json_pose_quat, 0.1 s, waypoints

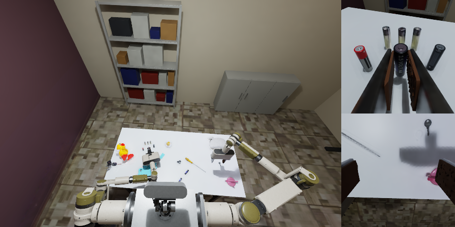R 382 -412 190, -3 1 -100, -2 -100 -1, 84. L 536 178 59, 88 27 -40, 30 -96 0, 13. Camera -73 -5 1317, 65 -1 -76, 1 -100 2
{"right": {"position": [0.382, -0.412, 0.190], "rotation": [0.004, -1.000, 0.011, 0.013], "gripper": 0.084}, "left": {"position": [0.536, 0.178, 0.059], "rotation": [0.083, -0.827, -0.124, -0.543], "gripper": 0.013}}

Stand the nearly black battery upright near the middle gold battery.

{"right": {"position": [0.382, -0.411, 0.190]}, "left": {"position": [0.534, 0.178, 0.046], "rotation": [0.081, -0.829, -0.123, -0.540], "gripper": 0.009}}
